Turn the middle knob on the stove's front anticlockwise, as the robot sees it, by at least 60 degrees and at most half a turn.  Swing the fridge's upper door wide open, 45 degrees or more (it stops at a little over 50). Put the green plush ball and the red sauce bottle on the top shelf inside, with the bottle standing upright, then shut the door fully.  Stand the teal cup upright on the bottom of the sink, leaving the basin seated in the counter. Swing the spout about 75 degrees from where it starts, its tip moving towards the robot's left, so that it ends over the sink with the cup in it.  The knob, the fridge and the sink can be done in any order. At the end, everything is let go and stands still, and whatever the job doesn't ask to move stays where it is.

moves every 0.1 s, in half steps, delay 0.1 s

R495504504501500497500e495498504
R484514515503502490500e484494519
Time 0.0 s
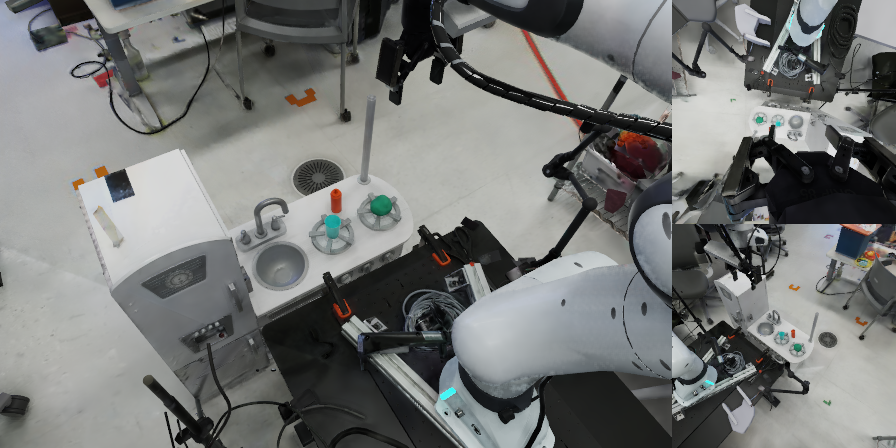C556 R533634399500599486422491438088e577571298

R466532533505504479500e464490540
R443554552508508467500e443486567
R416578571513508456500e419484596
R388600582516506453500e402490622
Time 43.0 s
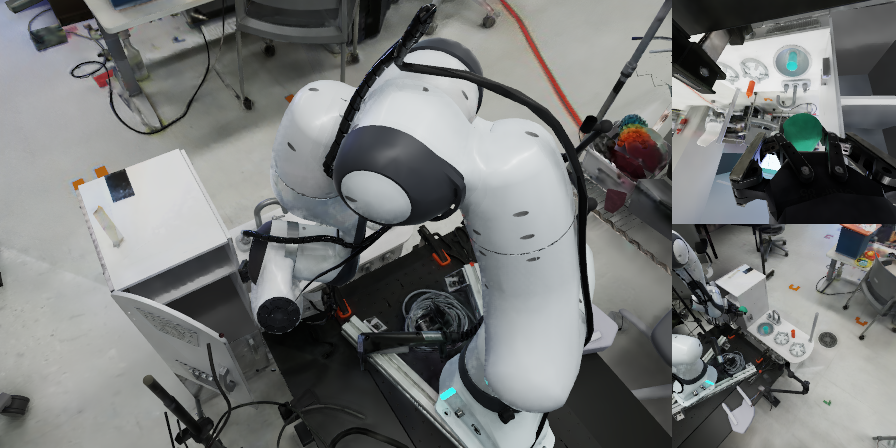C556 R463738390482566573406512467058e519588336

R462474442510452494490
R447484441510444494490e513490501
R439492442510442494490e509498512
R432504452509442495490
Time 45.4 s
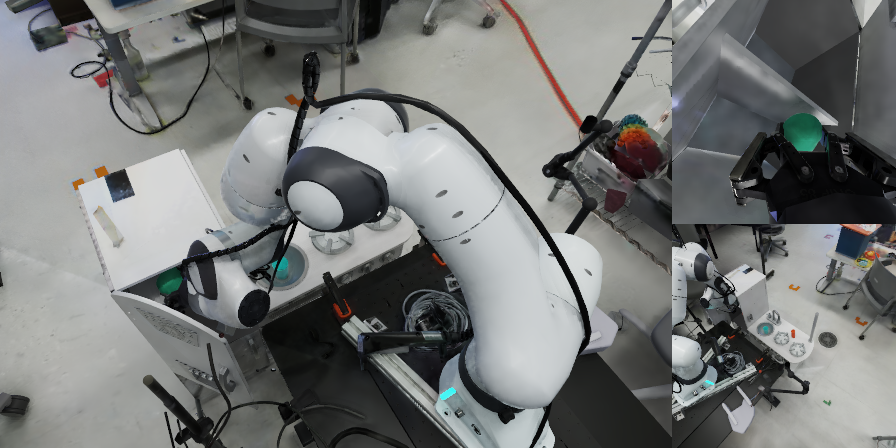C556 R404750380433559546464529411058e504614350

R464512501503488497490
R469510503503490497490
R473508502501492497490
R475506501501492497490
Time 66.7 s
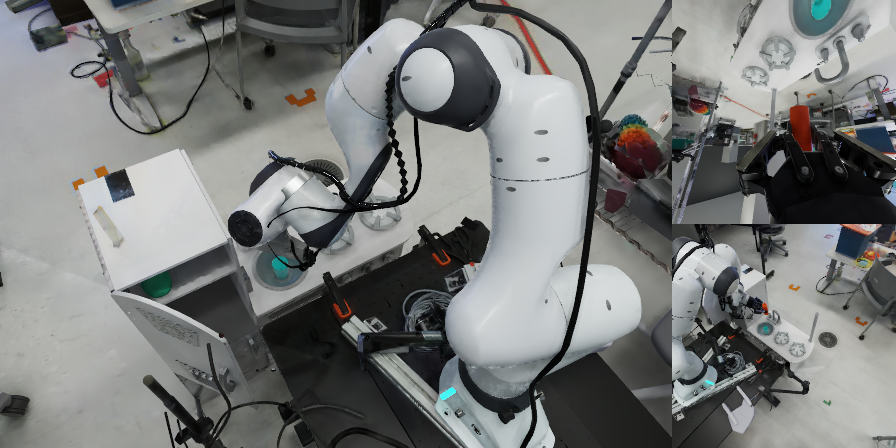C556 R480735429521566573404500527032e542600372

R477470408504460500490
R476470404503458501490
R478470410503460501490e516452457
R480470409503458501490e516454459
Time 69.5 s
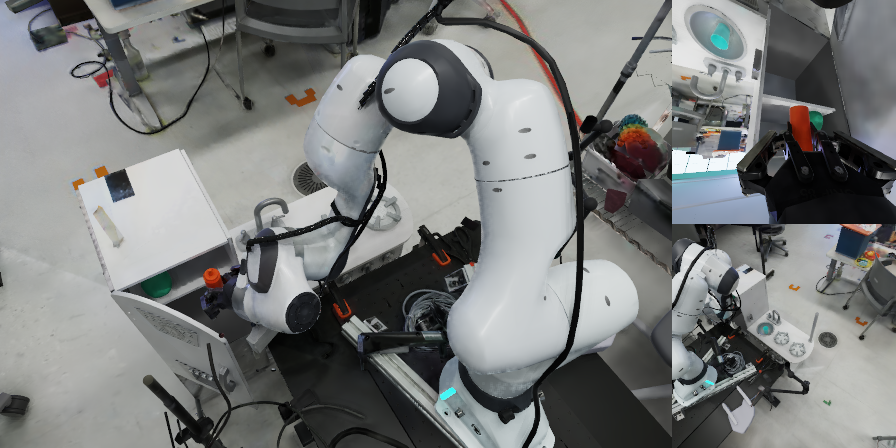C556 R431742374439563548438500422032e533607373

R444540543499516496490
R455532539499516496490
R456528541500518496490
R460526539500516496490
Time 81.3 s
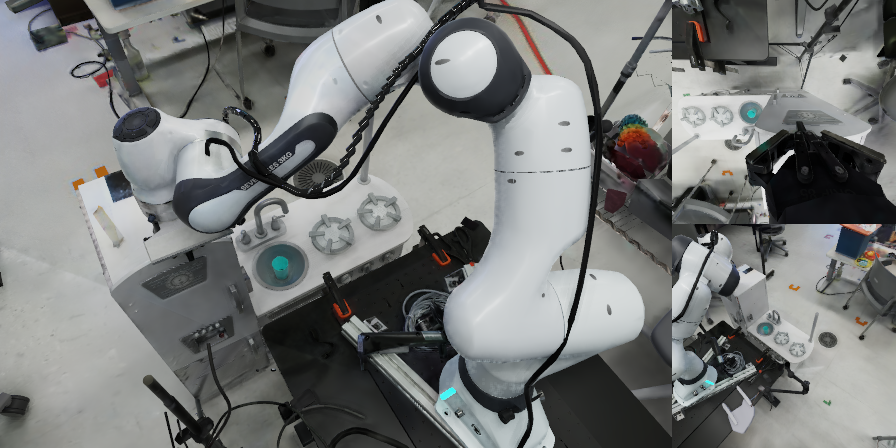C556 R429710372497600498412497452000e542600372

R498524518503500492500
R498524516504500494500
R499522515504500494500
R500522517504500494500
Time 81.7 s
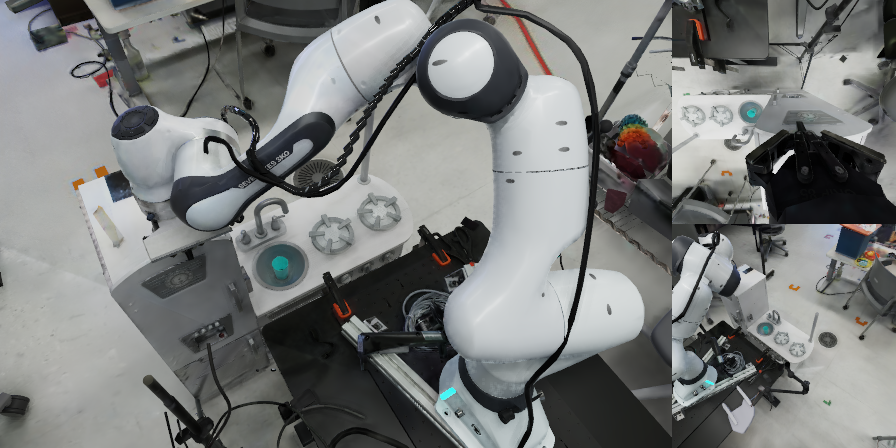C556 R428710372498600497412497452000e542601373

R500522517504500494500
R500522517504500494500
R498520516505500496500
R498516516
R495508515
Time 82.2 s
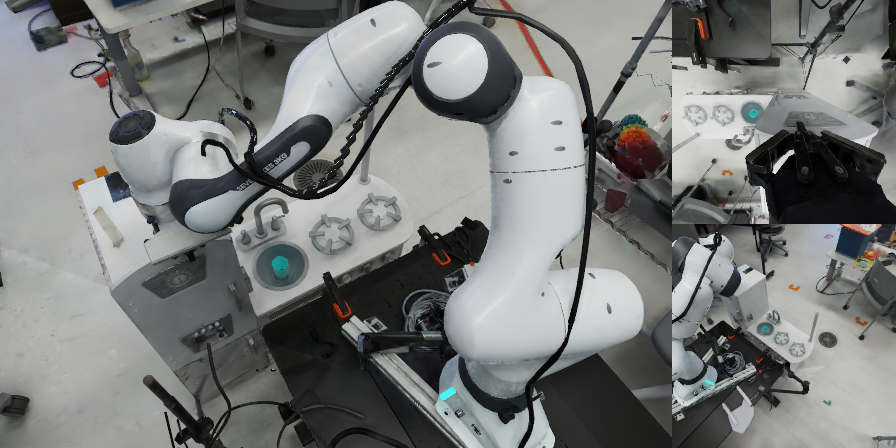C556 R429712373500600498413499451000e540602373

R495502515
R495498515
R495498515
R495498515
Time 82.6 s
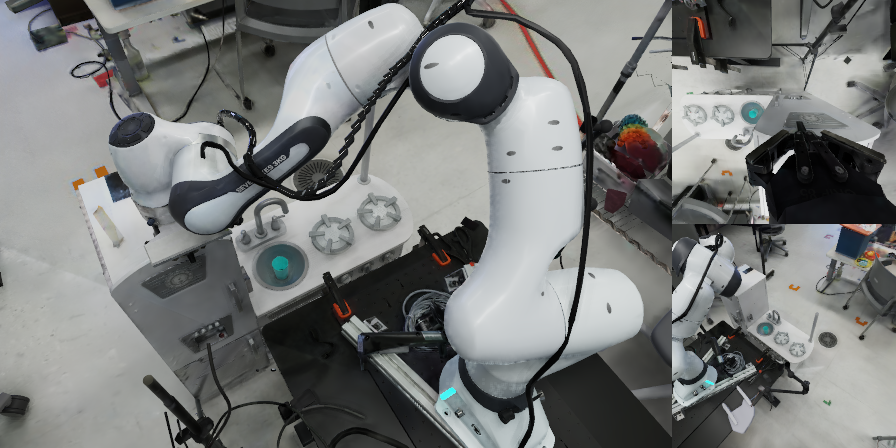C556 R429713372501600498413500450000e541603374

R511496511504500500500
R526492507504496500500
R555490509504488500540
R583488509503480501540
R602492525503472501540
R610496534503468501540
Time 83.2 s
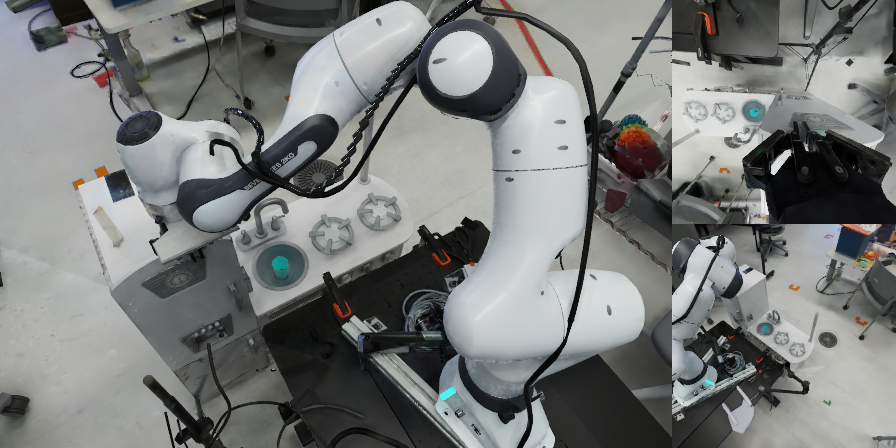C556 R433713374501600498416500446016e544603375

R605502538503466501531
R600504542503464503521
R598504541503462503512
R596504531503462501500
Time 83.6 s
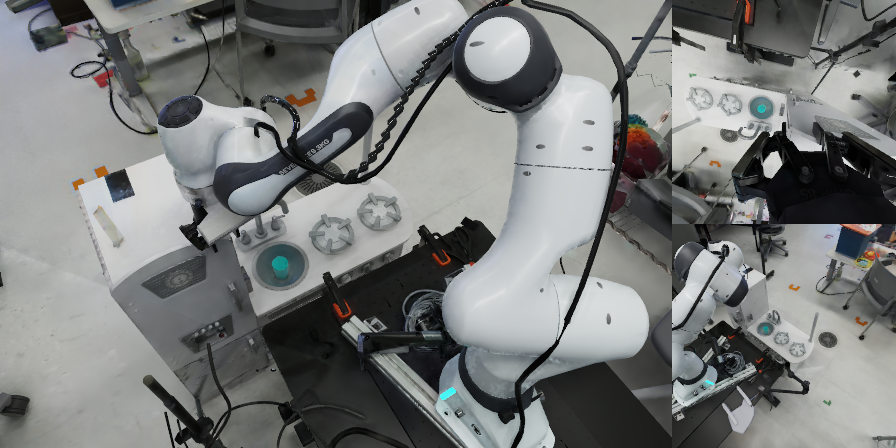C556 R448714385501600498427500432052e557601377

R592504533503460501500
R590506532503460501500
R586508529501462504500
R578514530501460504500
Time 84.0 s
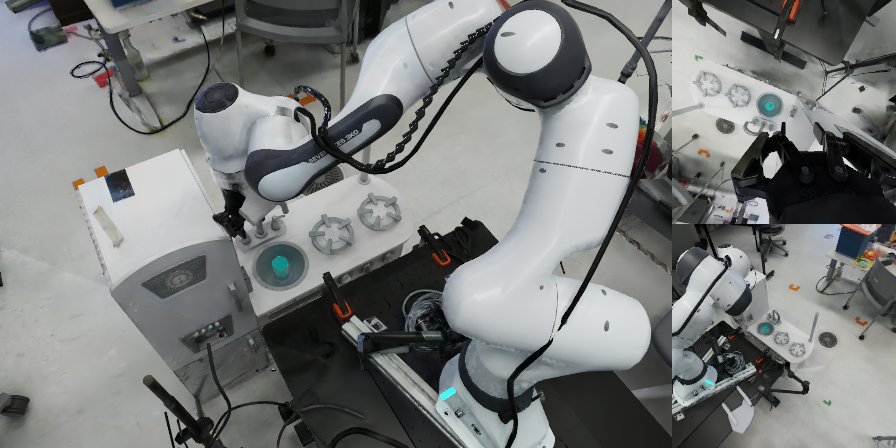C556 R459715394502600499439501421052e565601378

R569520533500458504500
R556522528499462503500
R538532532497462503500
R525542537495460504500
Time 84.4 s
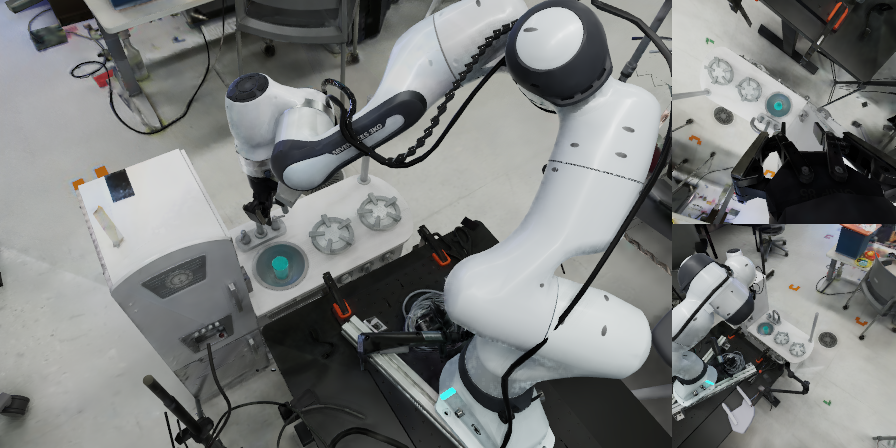C556 R469718404503600501454502411052e573602378

R512546541496462506500
R494550545494464507500
R480554548494466507500
R468558551494466507500
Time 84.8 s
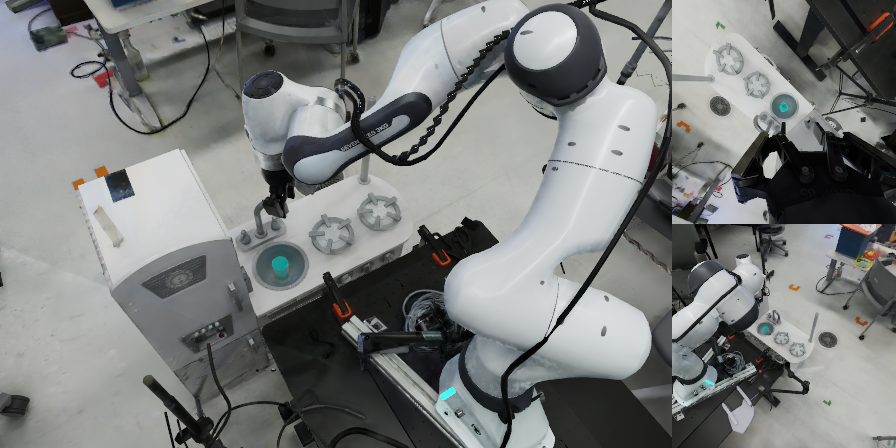C556 R474726415503600501473502404052e574608382

R467542530496474506500
R462544530496476506500
R463544536496474506500
R462550547497470503500
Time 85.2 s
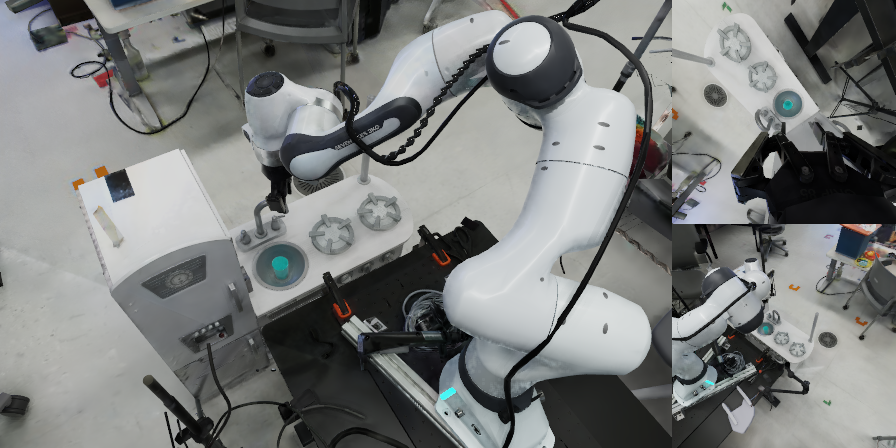C556 R472732422502600501484501401052e572615386

R467538532497478503500
R466542535497476503500
R466544539497474503500
R464550551496470501500
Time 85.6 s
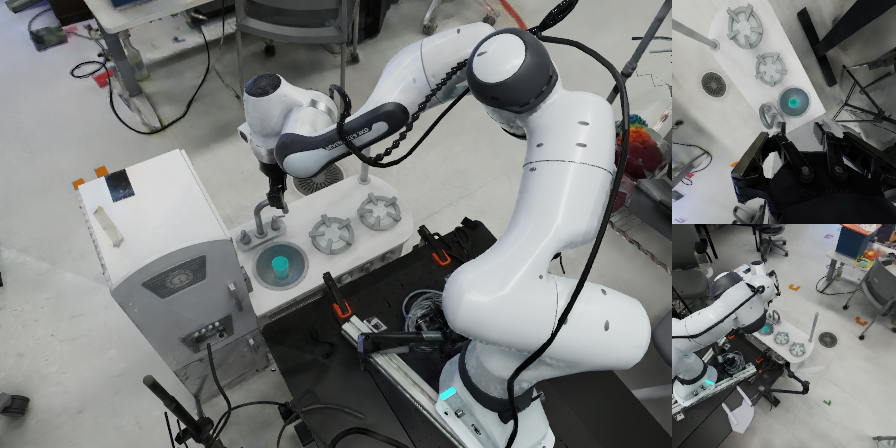C556 R468740431501600502497502400052e568623390

R468538534496478501500
R465542537494478502500
R462546541495476504500
R462552551497472503500
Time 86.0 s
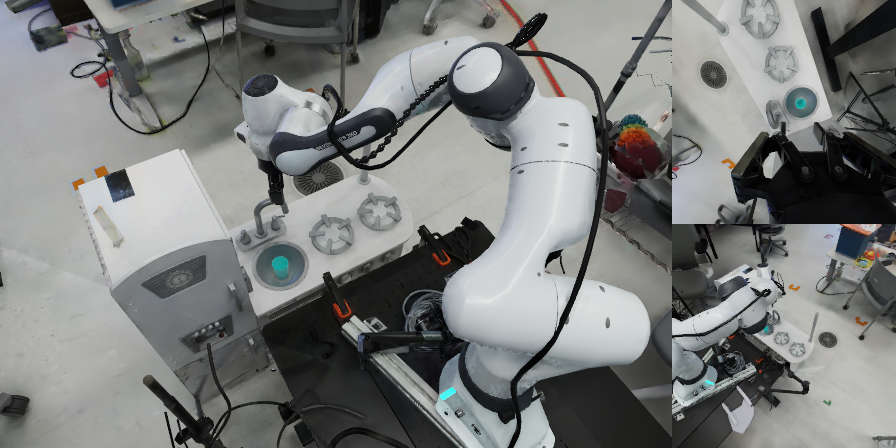C556 R466747440502600501509501400052e563631392

R467538536497478503500
R464546535497480503500
R464548533497480503500
R463548536497482503500
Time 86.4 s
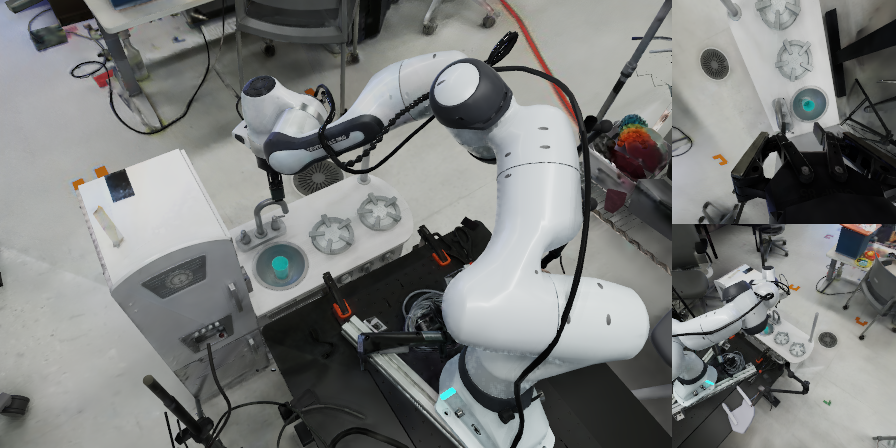C556 R464754447502600501520501402052e558639393

R467540526497486503500
R467536519497488503500
R471530513497490503500
R472524511497492503500
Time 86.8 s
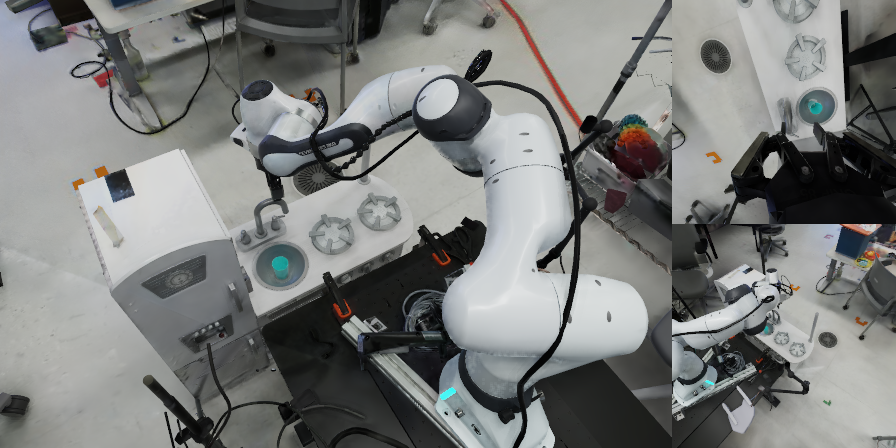C556 R461761452502600501526501403052e553647393

R475520508497494503500
R476516505497494503500
R479510502497496503500
R478508500
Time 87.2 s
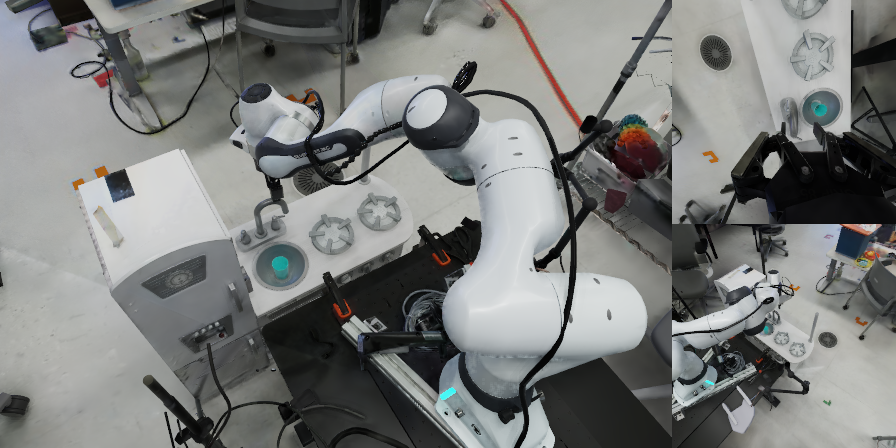C556 R460765455502600501529500404052e550651393

R480508497497496503500e476504494
R480508497e476502494
R476506494497496503500
R474500493496498506500
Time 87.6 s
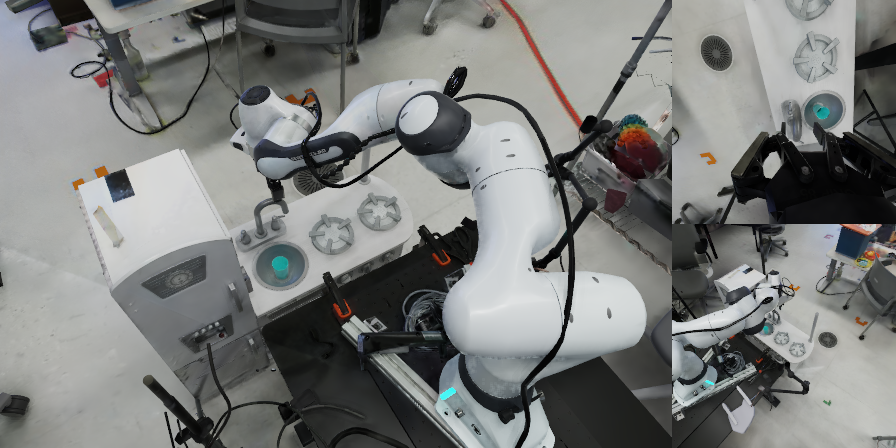C556 R461768456504600502530500405052e548652392

R472496489495500508500
R475494486495500508500
R477494485495500508500
R479494485495500508500
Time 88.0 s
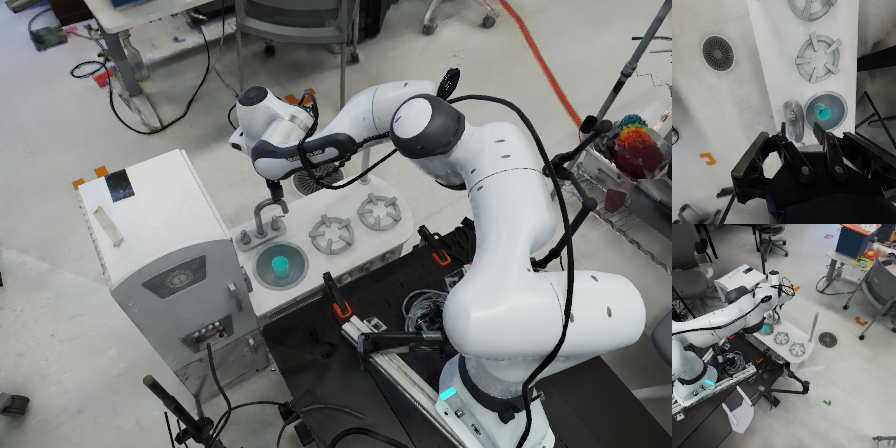C556 R460768457504600502531501405052e546653392

R476494483495500508500
R480494486497500508500
R486496491498500505500
R493496494
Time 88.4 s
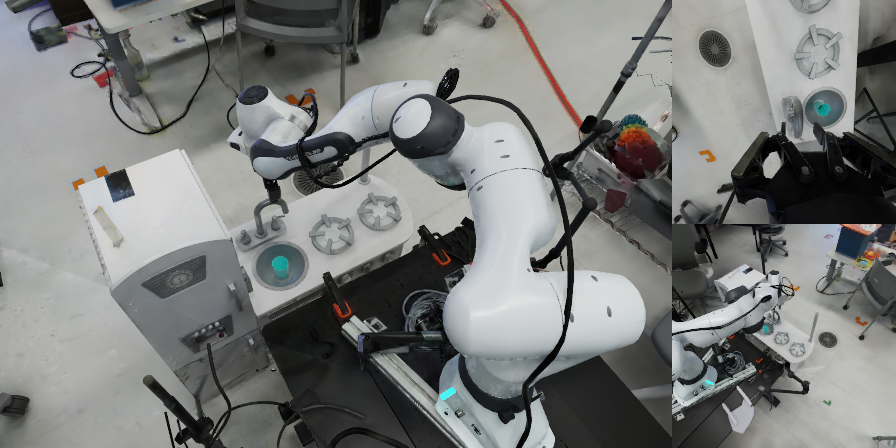C556 R458768456501600500530500405052e546653392

R499498496
hold
R504498499
R504498499
R504498499
R504498499
R504498499
R504498499
R504498499
R504498499
R502496499
R503496501
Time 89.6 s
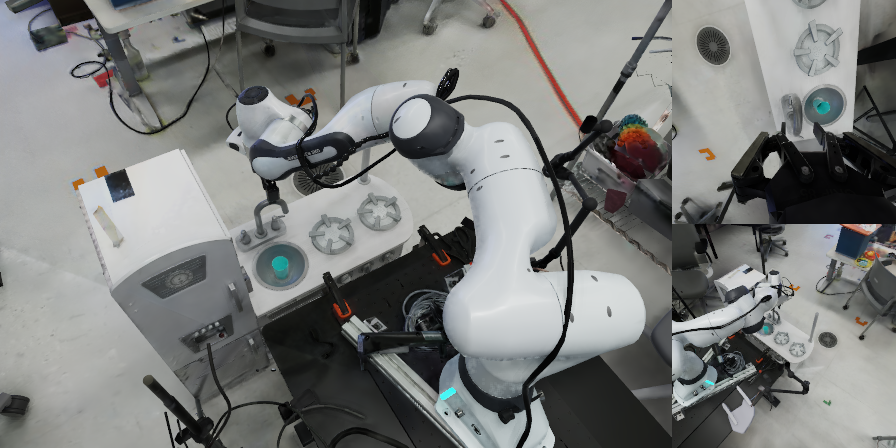C556 R457768455500600500531499405052e546653392

R503496501
hold
hold
hold
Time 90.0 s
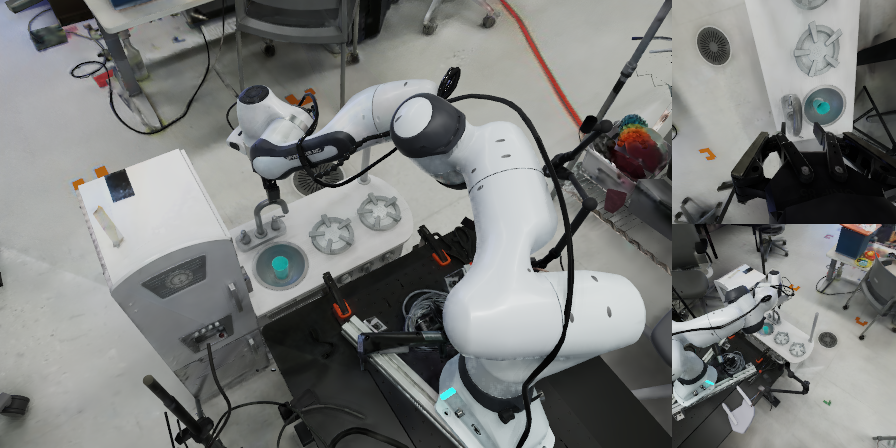C556 R458767455500600500531500405052e546652392

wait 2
R500516500
R498530501
R497554499
R493572498
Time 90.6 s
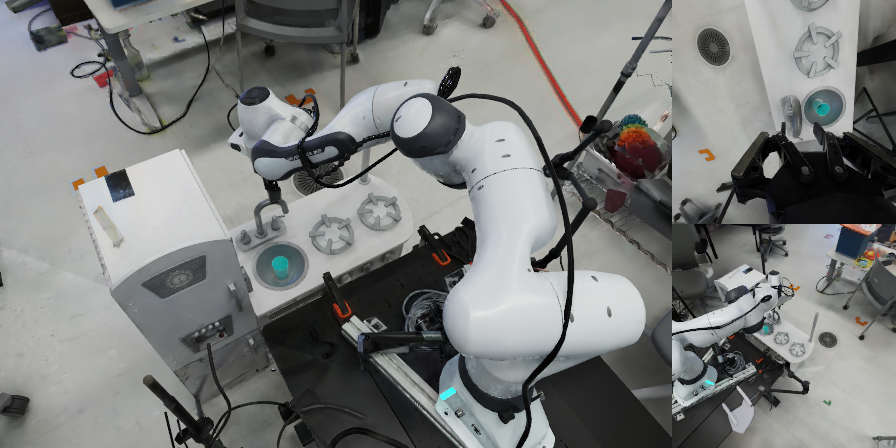C556 R459769455501600500531500405052e546653392

R489574498
R486568503
R484550508501502502460e464540486
R484534513501500502460e470530488
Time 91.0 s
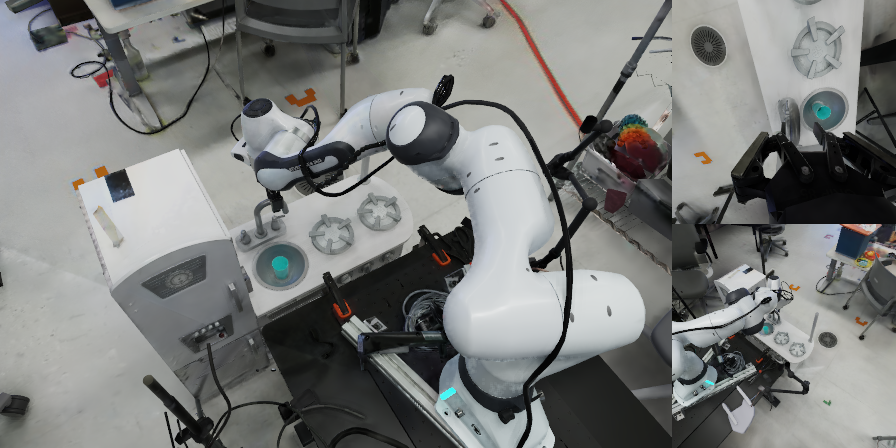C556 R459776453501600499531499405051e545656391

R485522512501500502460
R485512510501500502460
R486512508499500503470
R487512505499500503479
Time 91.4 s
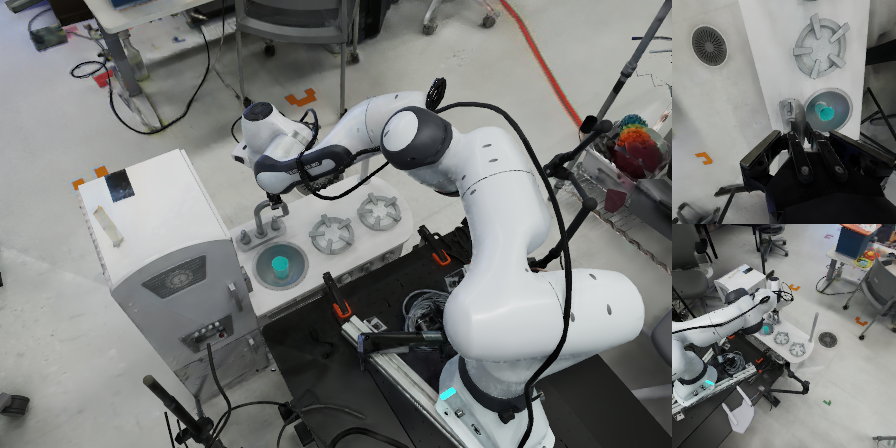C556 R459778454501600500531500405021e543657391

R487512505499500503479
R487512505501502502479
R489512504
R488512502
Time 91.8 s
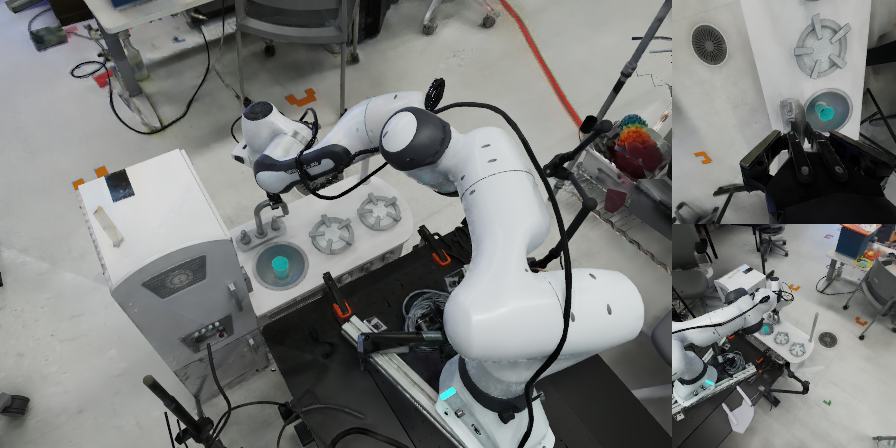C556 R459778454501600500531500405021e543657391

R488512502
R488512502
R487512501501508502490
R489512498501514502490
R491512493501530502490
R492512486501542502490
R492512480501554502490
R491512476501560502490e489482498
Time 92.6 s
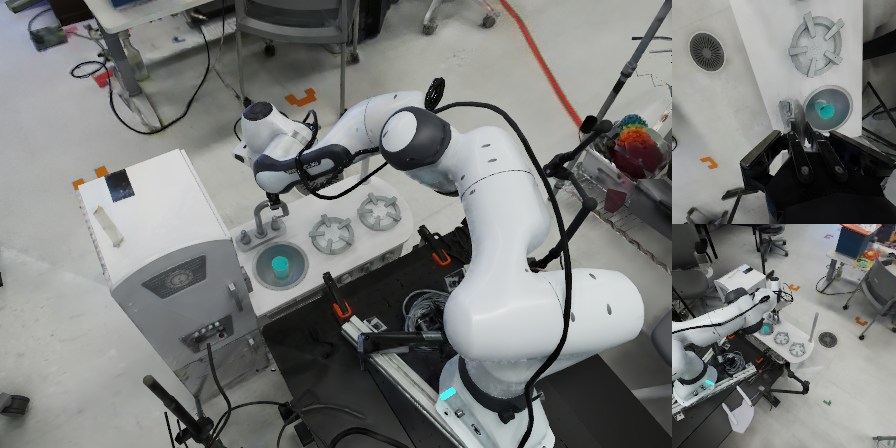C556 R459778453502600499518499402020e543656391

R490512474501564502490e488480496
R488512475503564503490
R486512475505564502490
R485512478506564504490
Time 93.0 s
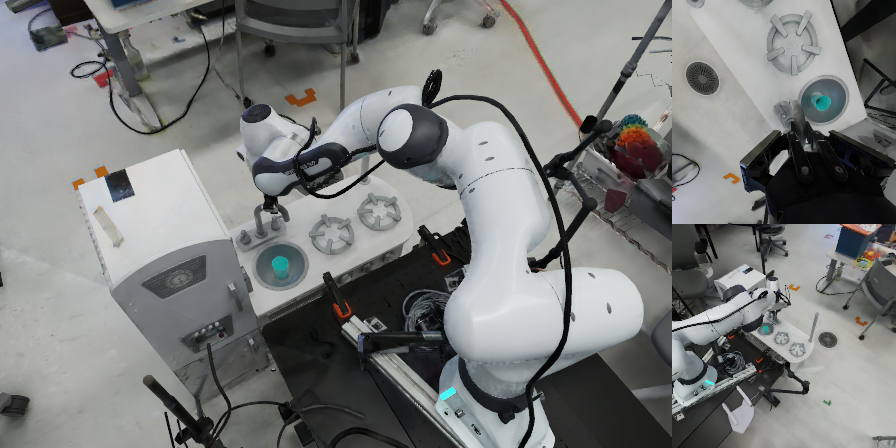C556 R459778449502600497489498401020e542653390

R481512479506562504490
R479512480506562504490
R478512483506562504490
R476512483508562503490
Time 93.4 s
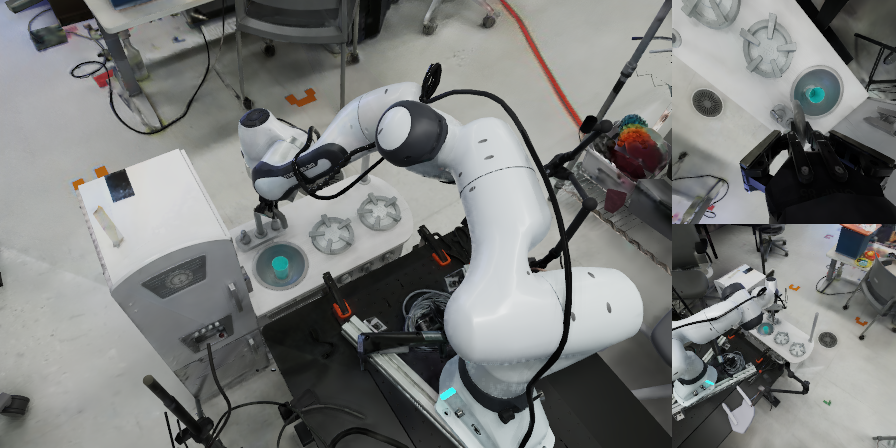C556 R459778446502600497464498407020e542651390

R475512486507562502490
R476512488507562502490
R475512490507560502490
R474512493508560503490
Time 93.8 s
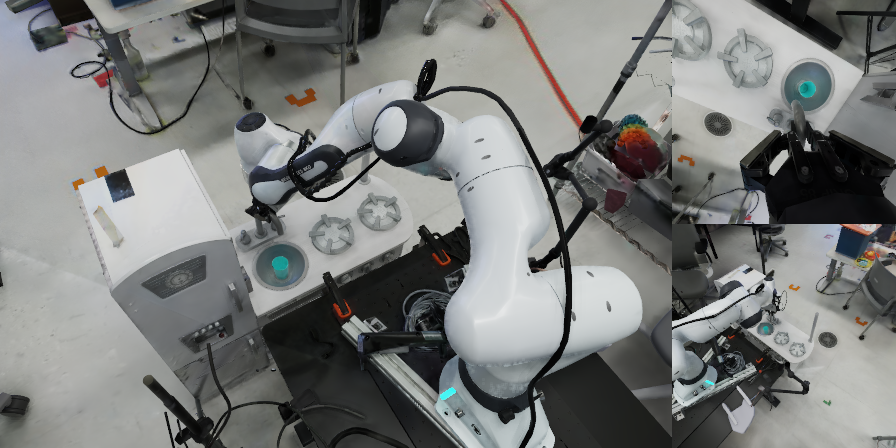C556 R457778443502600497439499421020e540649390

R475512497508554503490
R476512499508546503490
R482512503508536503490
R483512507507528502490
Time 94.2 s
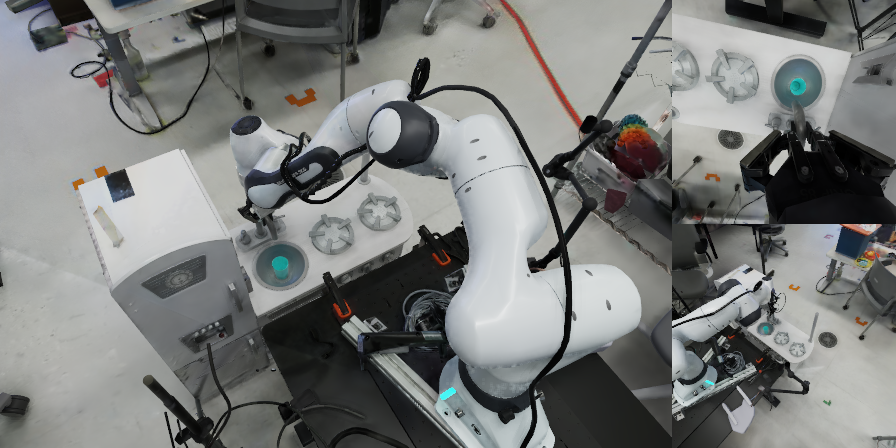C556 R454778440502600497420499440020e538648389

R488512509507518502490
R491512510507510502490
R492512512507506502532
R492512512507504502532
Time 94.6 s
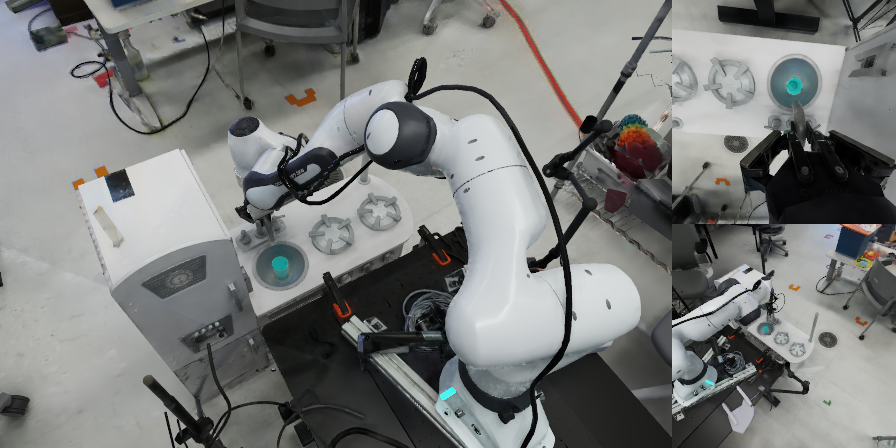C556 R453778440502600497417499445020e537648389

R492512512507504502532
R496510506504504500524
R496506500502504499514
R497504499
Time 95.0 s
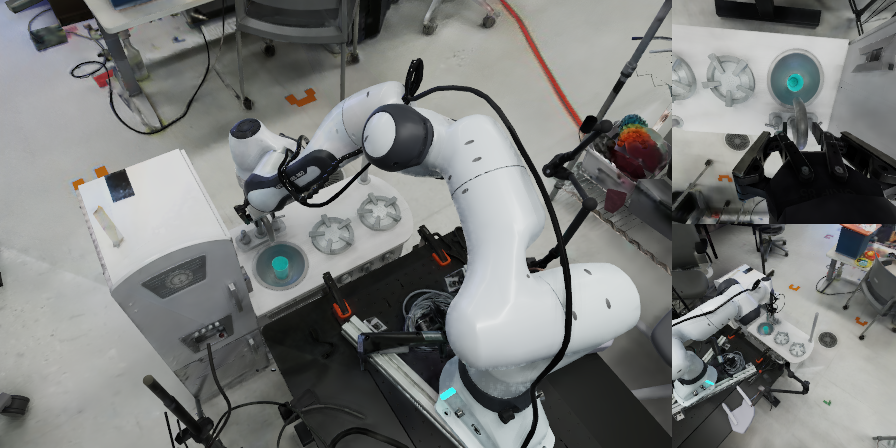C556 R453779441500600499416500446053e536649388

hold
hold
hold
hold
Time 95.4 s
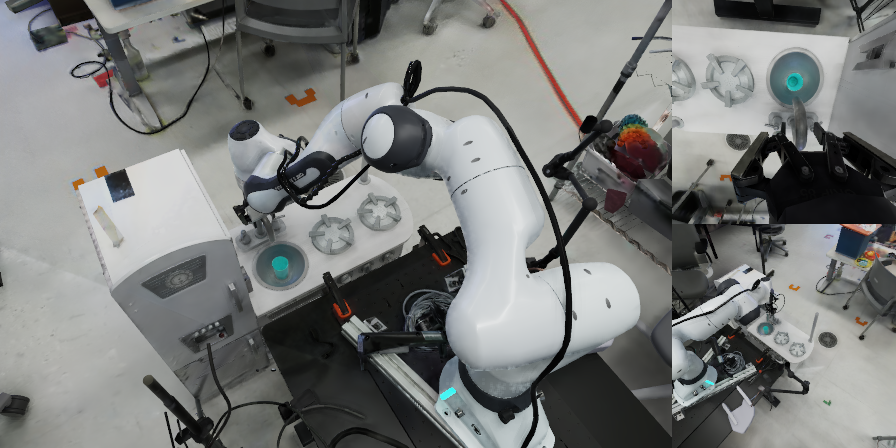C556 R453780441501600500415501447053e536649388

hold
hold
hold
R501482497
R502468499
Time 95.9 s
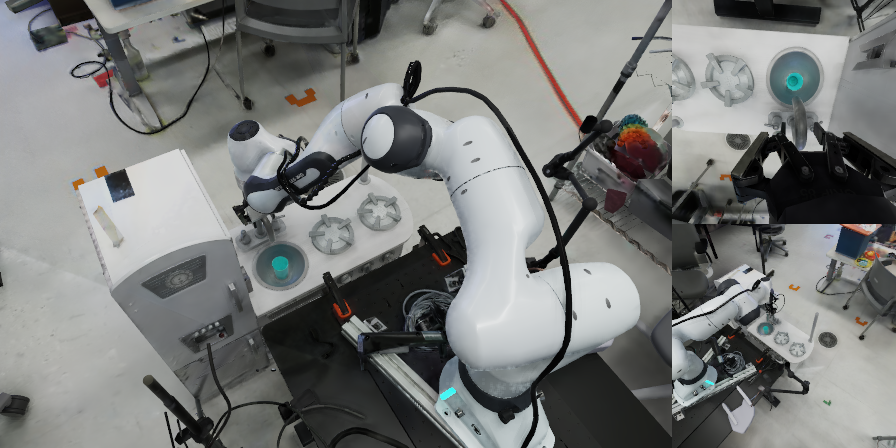C556 R452780441500600500415500447053e536649388

R513434499497500499460
R523404499499500498460
R558390499499498496460
R588390494500498496460
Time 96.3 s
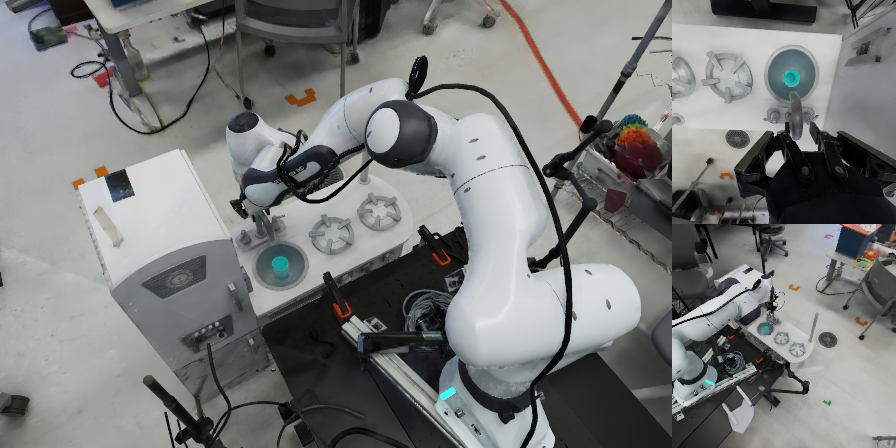C556 R451771444498600500415498448030e539645389

R604408487498498494470
R606426480498498494480
R580450475498496494491
R553468471498496494500
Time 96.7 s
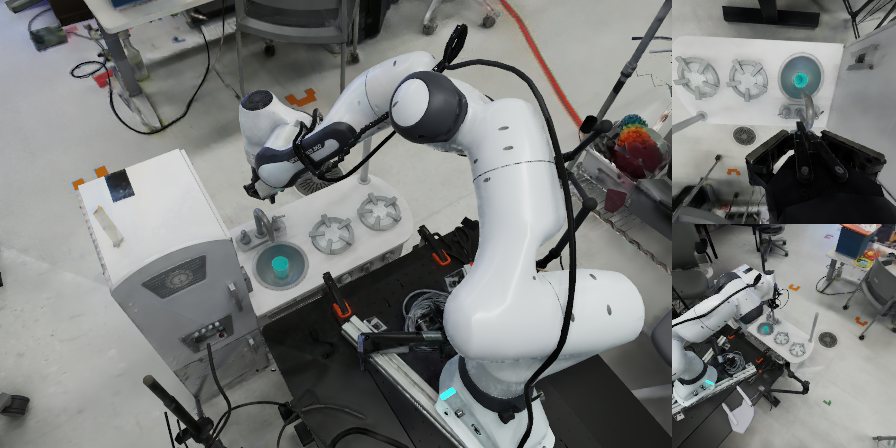C556 R462761446499600500414499449000e547635390

R530480471499494496500
R518486474
R514486480
R516486485
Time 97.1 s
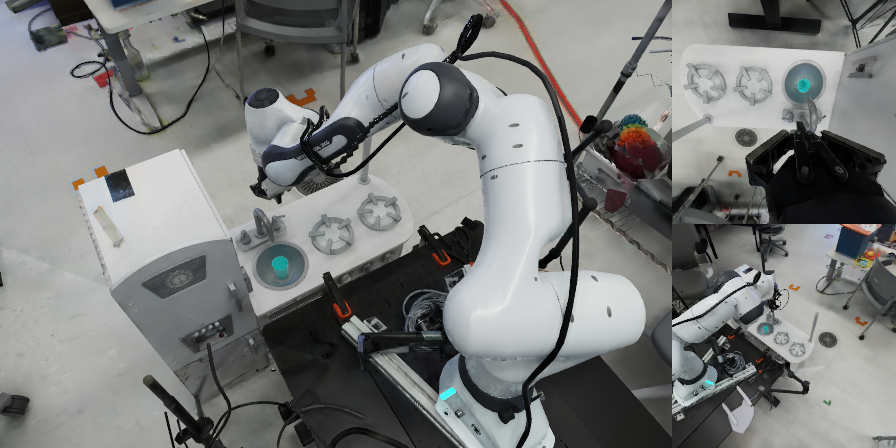C556 R464760443500600499415500447000e549631390

R515486490
R512490493
R509496496
R503500497
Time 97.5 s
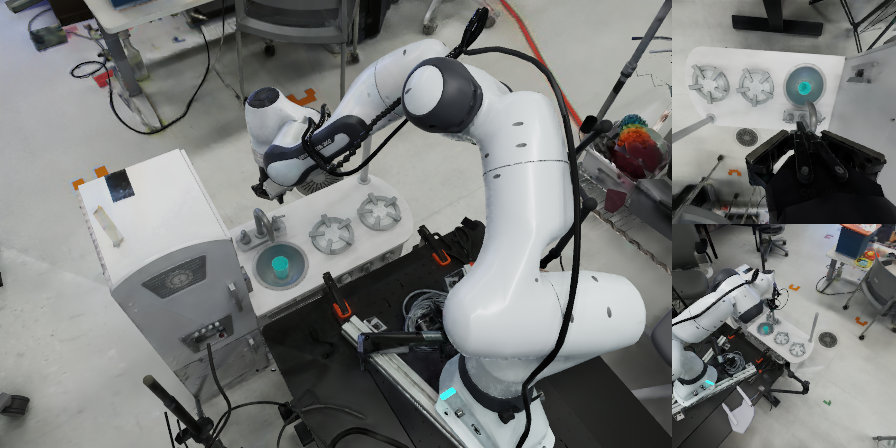C556 R466758442501600500416501446000e550629390

hold
R496502500
R494502500
R494502502
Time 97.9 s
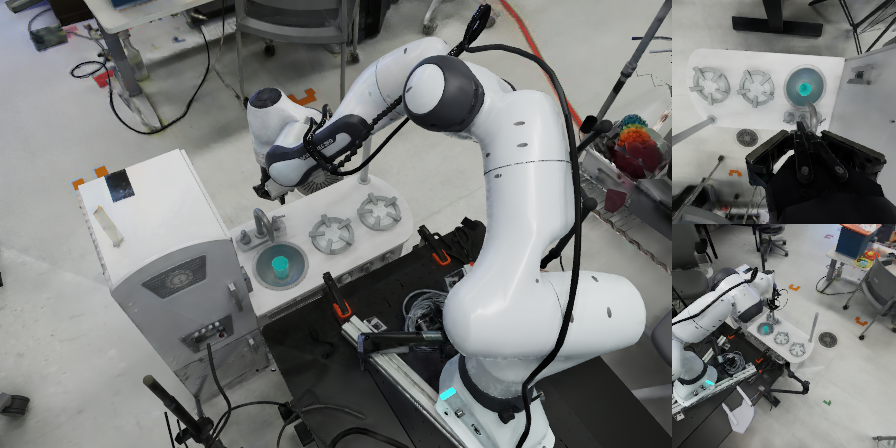C556 R466758442501600499415500447000e550628389

R494502502
R497502503
R497502503
R497502503
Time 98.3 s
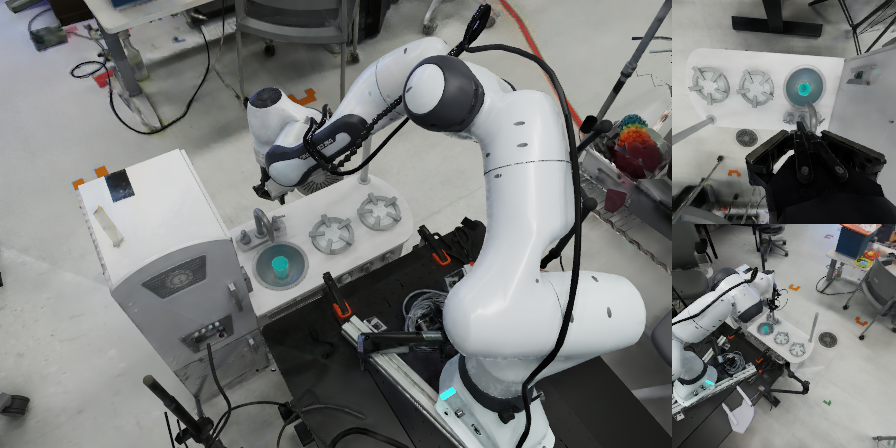C556 R466758442500600499416500446000e550628389

R497502503
R497502503
R497502503
R497502503
R496502501
R496504501
R498504501
R498504501
hold
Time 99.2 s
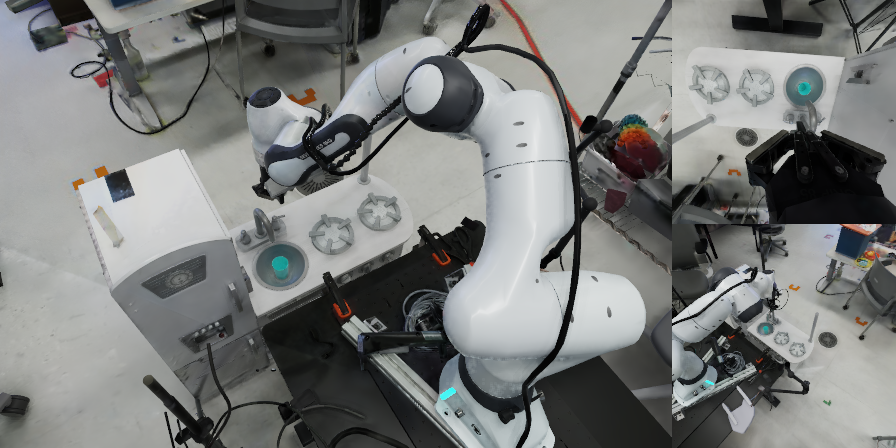C556 R466758442501600500416500446000e550628389

hold
R501506504502498499500e501504502
R507512512506492500500e501506502
R513522529513480499500e499510503
R521532550521464498500e497516503
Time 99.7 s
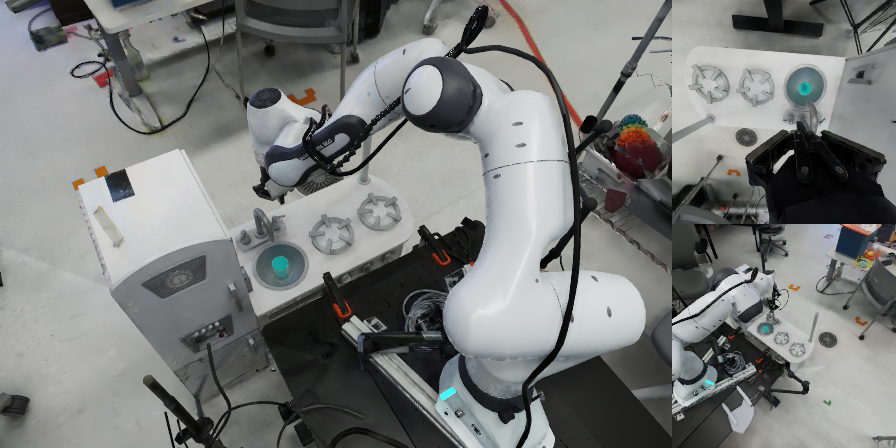C556 R467759443501600501417501444000e550629390

R529544564528450495500e498522505
R535552572534436493500e497528508
R535558574537422490500e497534508
R536562570540408487500e497538508
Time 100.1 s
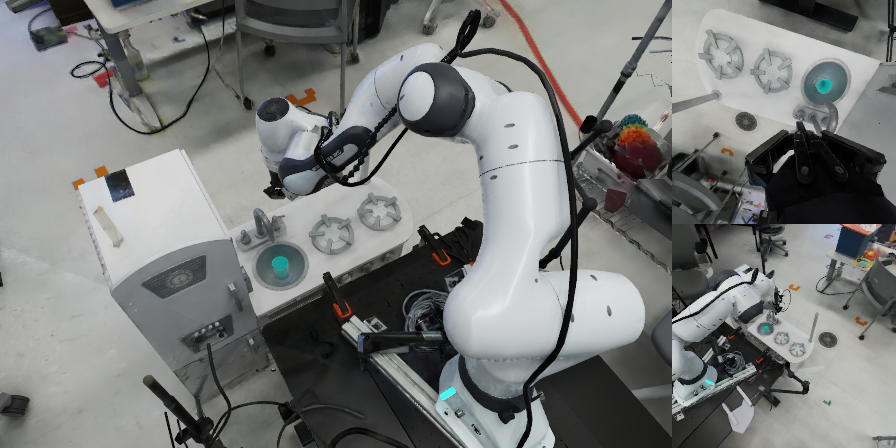C556 R471765452502599513433511427000e549631390

R535566562538394483500e494540507
R535570546537384479500e494542507
R539572528533374474500e494544507
R541576506530366471500e494544507
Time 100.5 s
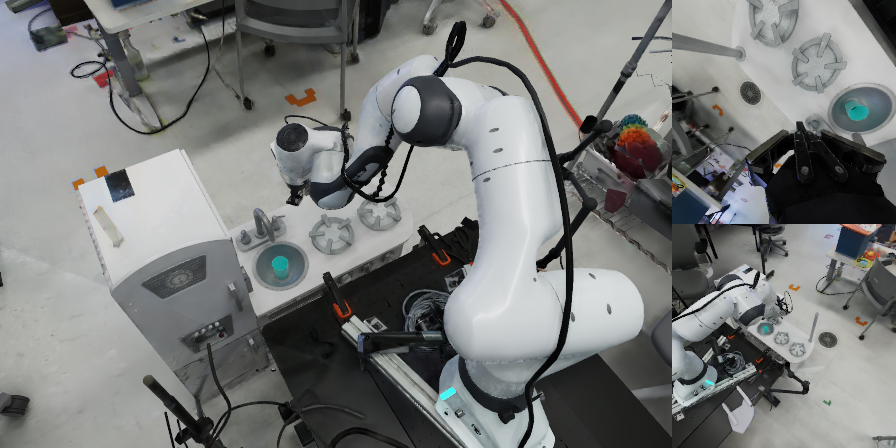C556 R479774461499595533481532407000e548636391

R548580481524360467500e495544504
R559584458519358465500e495544504
R571588436513356461500e495544504
R586588417506356459500e494542502
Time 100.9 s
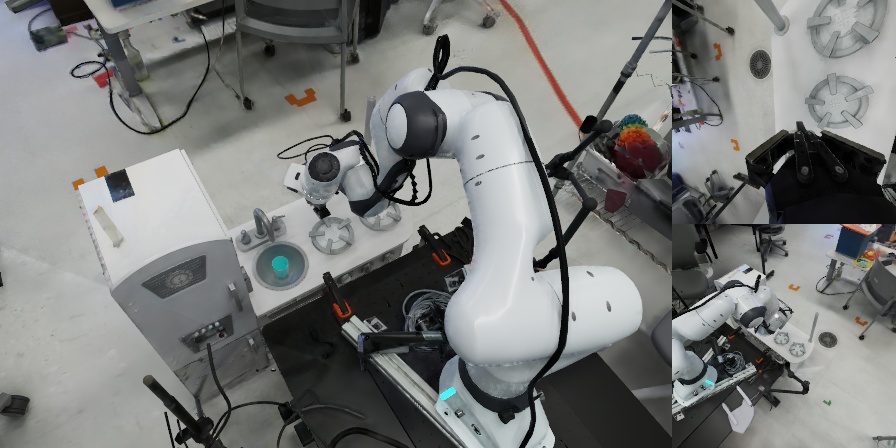C556 R490788458488591540558539429000e548642392

R600586405499360460500e494542502
R615578397493366460500e496540501
R626570395487374460500e496536501
R633560396483384462500e498534501
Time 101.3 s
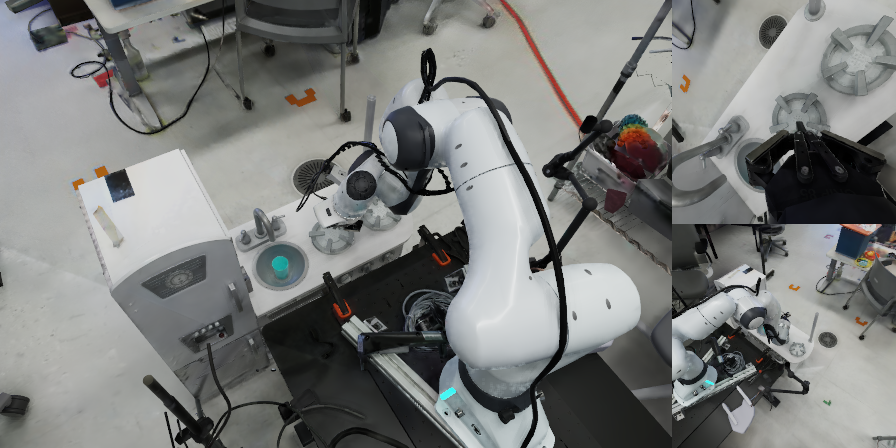C556 R507799446485594529597520485000e547647392

R633548401480394465500e498532501
R628536409478408470500e498528501
R611526422477424475500e500526500
R591518437479442480500e500522500
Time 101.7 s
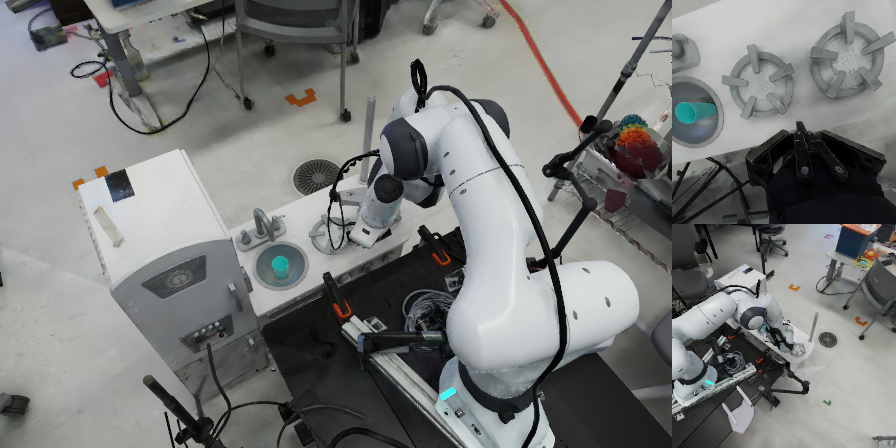C556 R527805435492598516594502533000e546650392

R562514450484460487500e500516500
R534510461489478494500e502512499
R517510467490488497500
R509508469491496499500
